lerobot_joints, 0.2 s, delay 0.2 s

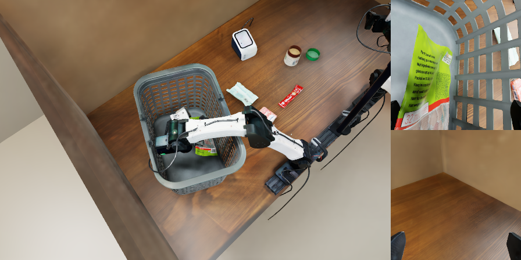R joints -41 27 19 -2 -1 0, 209 -432 243, 74 -65 -18, -66 -75 0, 95. L joints 50 136 120 -95 43 67, 342 476 137, 38 -63 -68, -29 -78 56, 94. Camera -71 844 1190, 35 -30 -89, -65 -76 0
{"right_j1.pos": -41.5, "right_j2.pos": 26.8, "right_j3.pos": 18.7, "right_j4.pos": -1.9, "right_j5.pos": -0.8, "right_j6.pos": 0.3, "right_grip.pos": 95, "left_j1.pos": 49.7, "left_j2.pos": 135.6, "left_j3.pos": 120.3, "left_j4.pos": -94.9, "left_j5.pos": 43.4, "left_j6.pos": 66.5, "left_grip.pos": 93}

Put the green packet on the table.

{"right_j1.pos": -41.5, "right_j2.pos": 26.8, "right_j3.pos": 18.7, "right_j4.pos": -1.9, "right_j5.pos": -0.8, "right_j6.pos": 0.3, "right_grip.pos": 95, "left_j1.pos": 50.6, "left_j2.pos": 134.9, "left_j3.pos": 120.9, "left_j4.pos": -94.4, "left_j5.pos": 42.2, "left_j6.pos": 66.5, "left_grip.pos": 93}
